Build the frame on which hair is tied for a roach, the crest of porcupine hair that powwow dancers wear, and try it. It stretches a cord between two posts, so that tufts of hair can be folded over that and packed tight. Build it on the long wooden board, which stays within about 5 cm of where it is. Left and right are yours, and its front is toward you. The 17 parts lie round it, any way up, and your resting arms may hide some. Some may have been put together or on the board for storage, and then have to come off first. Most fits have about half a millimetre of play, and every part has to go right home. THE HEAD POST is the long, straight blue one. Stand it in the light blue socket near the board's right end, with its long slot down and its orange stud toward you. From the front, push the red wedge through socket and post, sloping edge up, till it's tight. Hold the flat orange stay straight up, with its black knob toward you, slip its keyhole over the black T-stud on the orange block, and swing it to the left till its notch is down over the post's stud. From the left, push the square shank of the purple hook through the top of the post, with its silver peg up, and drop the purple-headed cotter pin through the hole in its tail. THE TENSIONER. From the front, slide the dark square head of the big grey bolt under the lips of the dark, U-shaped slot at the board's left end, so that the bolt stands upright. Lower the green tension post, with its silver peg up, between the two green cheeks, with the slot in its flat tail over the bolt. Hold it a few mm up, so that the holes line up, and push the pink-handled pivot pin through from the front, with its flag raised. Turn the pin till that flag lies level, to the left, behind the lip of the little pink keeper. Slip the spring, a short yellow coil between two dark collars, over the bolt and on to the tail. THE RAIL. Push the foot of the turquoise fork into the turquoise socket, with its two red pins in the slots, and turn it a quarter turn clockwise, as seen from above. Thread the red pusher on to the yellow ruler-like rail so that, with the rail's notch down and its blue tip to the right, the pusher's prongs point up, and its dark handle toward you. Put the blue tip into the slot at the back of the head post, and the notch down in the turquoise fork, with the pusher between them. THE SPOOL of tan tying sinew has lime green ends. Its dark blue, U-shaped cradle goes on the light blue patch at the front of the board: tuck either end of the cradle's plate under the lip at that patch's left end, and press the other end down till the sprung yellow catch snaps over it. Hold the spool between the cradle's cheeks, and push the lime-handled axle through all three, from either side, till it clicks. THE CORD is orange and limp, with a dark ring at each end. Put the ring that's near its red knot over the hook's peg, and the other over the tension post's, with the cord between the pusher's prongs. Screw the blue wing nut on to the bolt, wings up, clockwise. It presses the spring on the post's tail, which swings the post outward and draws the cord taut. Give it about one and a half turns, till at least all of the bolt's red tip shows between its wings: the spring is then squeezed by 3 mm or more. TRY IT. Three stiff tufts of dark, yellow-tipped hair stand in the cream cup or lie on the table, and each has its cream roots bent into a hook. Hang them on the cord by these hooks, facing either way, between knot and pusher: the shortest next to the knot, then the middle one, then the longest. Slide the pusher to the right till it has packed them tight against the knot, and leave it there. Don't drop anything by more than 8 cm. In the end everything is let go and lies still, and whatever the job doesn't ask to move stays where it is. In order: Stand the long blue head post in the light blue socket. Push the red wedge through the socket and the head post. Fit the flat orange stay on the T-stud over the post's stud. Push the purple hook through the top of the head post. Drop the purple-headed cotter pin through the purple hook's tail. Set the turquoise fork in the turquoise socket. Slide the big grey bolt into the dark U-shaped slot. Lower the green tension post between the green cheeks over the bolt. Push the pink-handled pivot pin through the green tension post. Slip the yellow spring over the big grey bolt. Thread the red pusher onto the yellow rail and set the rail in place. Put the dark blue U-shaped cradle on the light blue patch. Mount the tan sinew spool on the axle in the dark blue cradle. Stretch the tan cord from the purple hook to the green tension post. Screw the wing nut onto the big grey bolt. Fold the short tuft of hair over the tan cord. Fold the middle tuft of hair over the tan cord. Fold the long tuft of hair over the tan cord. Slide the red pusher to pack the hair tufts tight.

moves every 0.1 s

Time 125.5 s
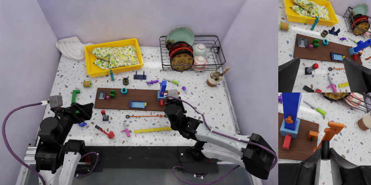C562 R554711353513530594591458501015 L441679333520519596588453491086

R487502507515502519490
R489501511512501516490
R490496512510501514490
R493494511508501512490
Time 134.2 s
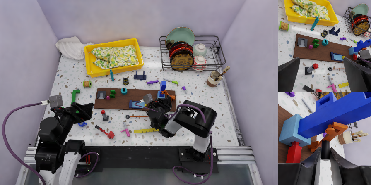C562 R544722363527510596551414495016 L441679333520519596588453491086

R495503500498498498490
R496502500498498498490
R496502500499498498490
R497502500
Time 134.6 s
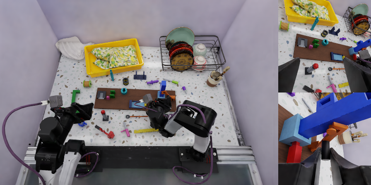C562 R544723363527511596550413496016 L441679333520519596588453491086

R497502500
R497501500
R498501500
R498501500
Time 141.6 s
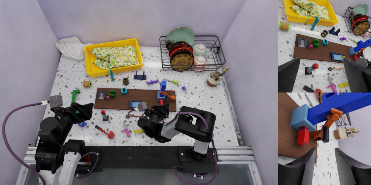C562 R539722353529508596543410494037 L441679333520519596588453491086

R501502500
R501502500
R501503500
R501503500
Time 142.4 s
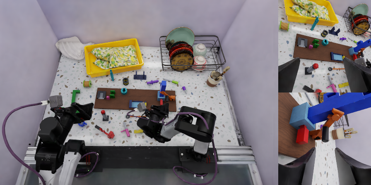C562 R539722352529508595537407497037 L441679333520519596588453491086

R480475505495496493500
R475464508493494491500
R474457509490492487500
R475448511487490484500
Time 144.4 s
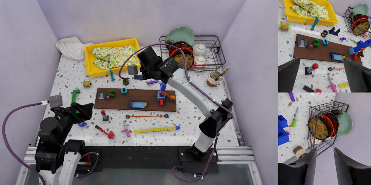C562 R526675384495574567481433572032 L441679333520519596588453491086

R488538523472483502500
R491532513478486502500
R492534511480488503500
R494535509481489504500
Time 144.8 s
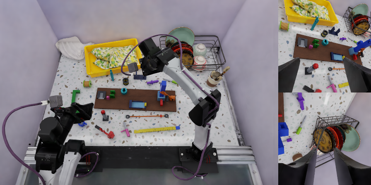C562 R524684391490585552473447581032 L441679333520519596588453491086

R494533513483491505500
R497539516483493505500
R500544514483495504500
R500545513483495504500
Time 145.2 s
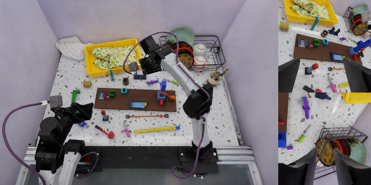C562 R523695396485591539469458586032 L441679333520519596588453491086

R499531508487496504500
R501531506488498504500
R504532504488499504500
R506538506487500504500
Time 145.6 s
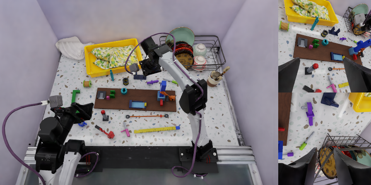C562 R524707400484595528468468589032 L441679333520519596588453491086

R506533505489500504500
R509536504489501503500
R508532501490501503500
R508533500490501503500
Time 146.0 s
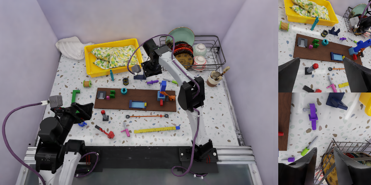C562 R526716401485596522469474592032 L441679333520519596588453491086

R509537499489502503500
R507530498491501502500
R506524497492501502500
R505519496493501503500
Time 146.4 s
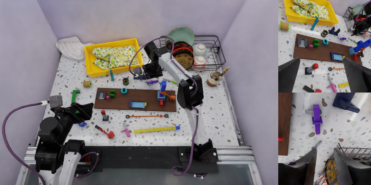C562 R529724402486598516470480593032 L441679333520519596588453491086

R505518496493501503500
R507520495492502502500
R507519495493502502500
R507518495493502502500
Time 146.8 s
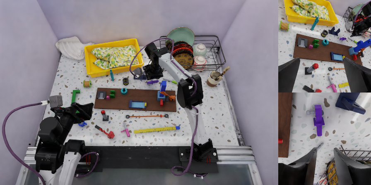C562 R530727402487598514471482594032 L441679333520519596588453491086

R506517494493502502500
R506516495493502502500
R505514495494502503500
R504512495494501503500
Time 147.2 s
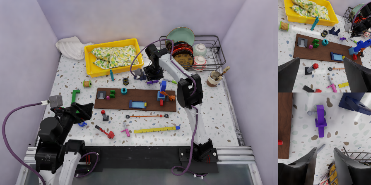C562 R531729401488598513471484594032 L441679333520519596588453491086

R503510495494501503500
R502507496495501503500
R502507496495501503500
R502506496495501503500
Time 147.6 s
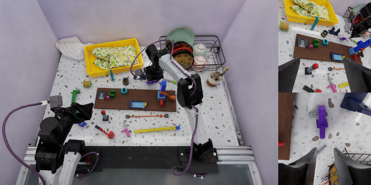C562 R531730401487599511472485595032 L441679333520519596588453491086

R502505497496501503500
R502504497497501502500
R500500497
R499499497
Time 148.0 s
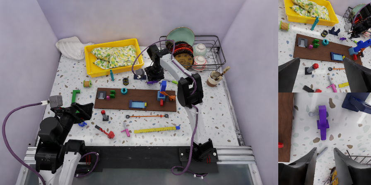C562 R532732401485598509473487595032 L441679333520519596588453491086

R499499497
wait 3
R497507501501500499500
R494513502502499499500
R494514502
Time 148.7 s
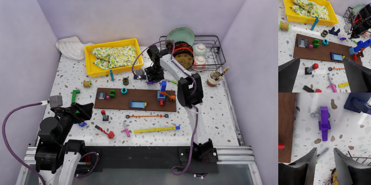C562 R532733400485599508473488596032 L441679333520519596588453491086

R493517503
R492516504
R492517503
R493516502
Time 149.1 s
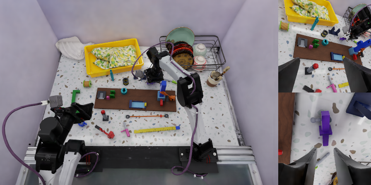C562 R531736400485598508473488595032 L441679333520519596588453491086

R493515502
R494514502501500499500
R495514501
R495515500500500498500
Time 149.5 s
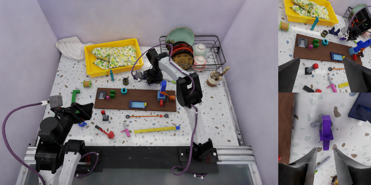C562 R531739400485599508472488595032 L441679333520519596588453491086

R495513499
R495510500
R496507501
R496506501
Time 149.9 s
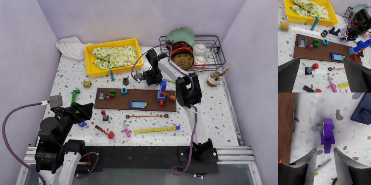C562 R531741400485599507472489595032 L441679333520519596588453491086

R496506501
R496506501
R497505501
R499504500
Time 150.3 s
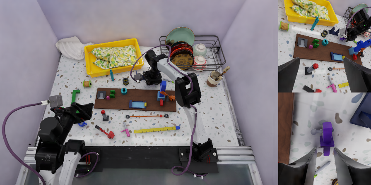C562 R530741400485599508471488595032 L441679333520519596588453491086

R500502501
R500502500
R500502500
R500502500
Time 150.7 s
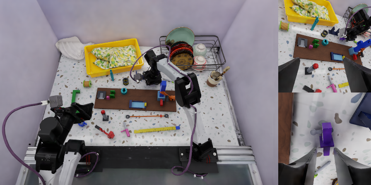C562 R530741400486599508472488595032 L441679333520519596588453491086

R500502500
R500502500
R500502500
R500502500
R500502500
hold
R500502500500499500468
R500502500500499500468
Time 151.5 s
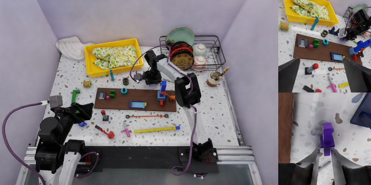C562 R530742400486599508473488595017 L441679333520519596588453491086

R500501501500499500479
R500501501500499500488
R500501501500499500488
R500501501500499500488
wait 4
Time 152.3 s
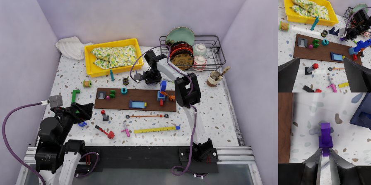C562 R530742400486599508472488595013 L441679333520519596588453491086

R498487497498500501490 L502500503502503507500
R496474494497500502490 L503500505504507514500
R488462497499501507490 L506501507505510519500
R480450500502501513490 L506503510506510522500
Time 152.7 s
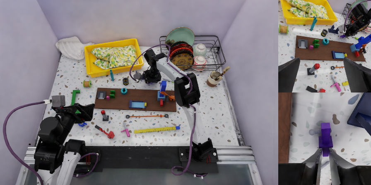C562 R528740401485599507472489595013 L442679333525518595591462484086

R478448501503501515490 L506504510505509519500
R475442499503502517490 L507506510505509518500
R472433498504502519490 L503507510505506517500
R469424497504503521490 L504508510505506517500
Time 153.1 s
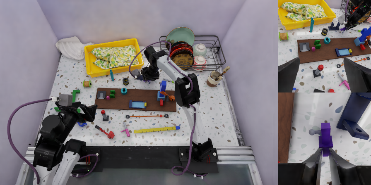C562 R523735401474596507473486595013 L445679334532518593593477472086

R475431496504503518490 L503507509503505514500
R482437495504503514490 L501506508502502510500
R480436487502502514490 L500507508502502510500
R474432481500502517490 L502508508503504512500
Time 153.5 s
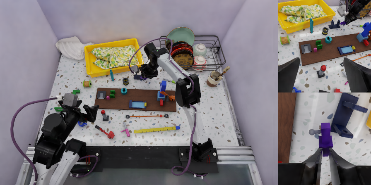C562 R518730401465593507475483595013 L446680335535518592593486467086

R476434482501502515490 L503508507503504511500
R472428480501502517490 L505509507503506512500
R479434484502502514490 L504507505502504509495
R477441474498502514490 L504508506503505512495
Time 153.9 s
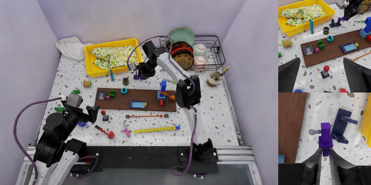C562 R512723398456590505477483596013 L447681336538518591592495462083

R475447464494501512490 L506509506503507514500
R473452455491501512490 L507511507504508516500
R473456446490499511490 L506512507504507517493
R476459442489498510490 L507511506504508517493
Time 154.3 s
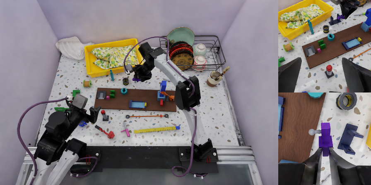C562 R505721391452588498476489597013 L449682336542520589590506456079

R479459443490498510490 L507510506505508517495
R481455446492497512490 L504510507505507518494
R483453445492496513490 L504511507505507518494
R484451446493496515490 L504510506505507518495
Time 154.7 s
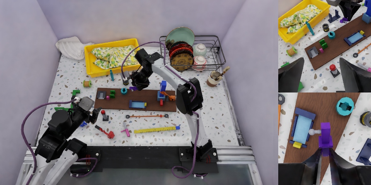C562 R500720373449585484471501596013 L451684337547523585583522448069

R485452460496497514490 L504509506504505514500
R495460460495498513490 L503509506504506514494
R503468460493499512490 L503509506504506516494
R510476457490500510490 L504510506504507516500
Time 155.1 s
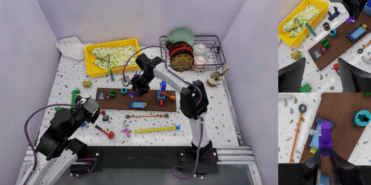C562 R500719364445581477468505595013 L452685338549525584577533445063

R506472469494500510490 L507510505505509519494
R499467484498501510490 L508510505506511522495
R496465494501501509490 L509509505506512524491
R496465496502502508490 L507508506507511525494
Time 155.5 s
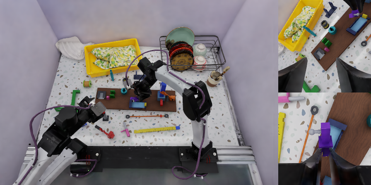C562 R502720357444578471467511594013 L455688338553532578561550438055

R497466496501502507490 L506506507507511525491
R497466496502502507490 L506503506508511525495
R498468496502502507490 L506499506509511525492
R499474496501501505490 L507497506509512525495
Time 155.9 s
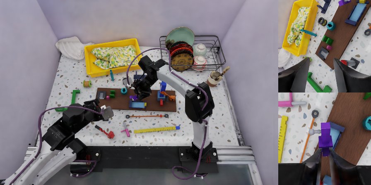C562 R500714356440575473467507594013 L458691340555540573540565435046

R500484497 L507493506509512524491
R501496498 L506492507509512524494
R501504500 L508493507509512524492
R501505501 L510494507509513524495
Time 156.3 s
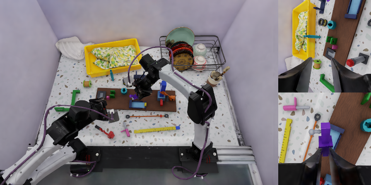C562 R500710355438574473467506594013 L461691341554547570519574435037

R500505502 L511495507510513524494
R500505502 L511494508510513524500
R500505502 L513493508510513523500
R500506502 L515492509511513523500
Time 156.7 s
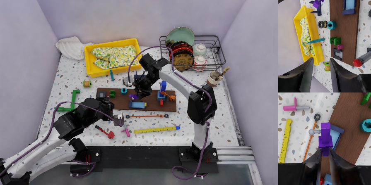C562 R500710355438574473467506594013 L466692343552555565490580441032

R501506501 L518492509511513522500
R501506501 L519493510512513522500
R501503501 L522492511513512521500
R501502501 L525490512514512520500
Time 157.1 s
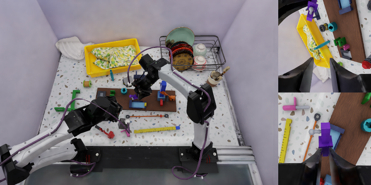C562 R500711355438574473467507594013 L473694345548563561463578450032

L529489512514512518500
L528489512514511515500
L523487511513508511500
L519488509511506507500
